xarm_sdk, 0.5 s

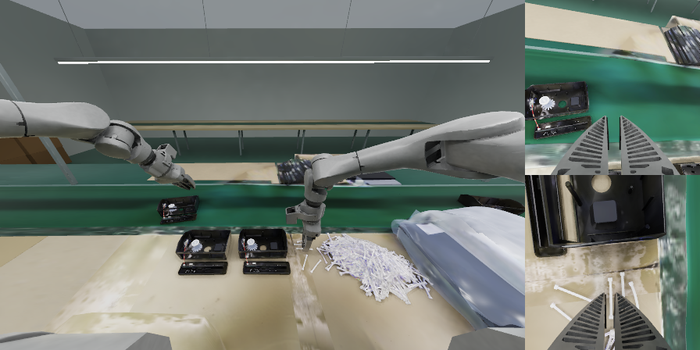R 317 -160 14, 0 0 -100, 100 -8 0, 13. L 477 355 227, 57 -16 -81, -3 -98 17, 19. Base. Camera -121 25 595, 89 0 -46, -1 -100 0
right.set_servo_cartesian([316.9, -159.6, 14.4, -179.8, 0.1, 85.4])
right.set_gripper_position(92)
left.set_servo_cartesian([476.6, 354.8, 226.6, 168.0, -34.6, 5.1])
left.set_gripper_position(134)
base.move(0.0, 0.0, 0.0)

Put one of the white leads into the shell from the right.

right.set_servo_cartesian([316.0, -160.6, 16.5, -179.6, 0.2, 85.0])
right.set_gripper_position(0)
left.set_servo_cartesian([476.6, 354.7, 226.6, 167.9, -34.5, 5.1])
left.set_gripper_position(144)
